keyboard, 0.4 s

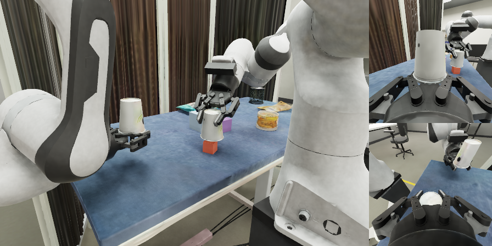R 71 192 599, -41 64 -66, -85 0 53, 46. L -132 214 554, 49 8 87, 87 0 -49, 61. Camera 302, 0 32 95, 100 0 0

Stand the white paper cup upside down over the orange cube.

R> a3 s7
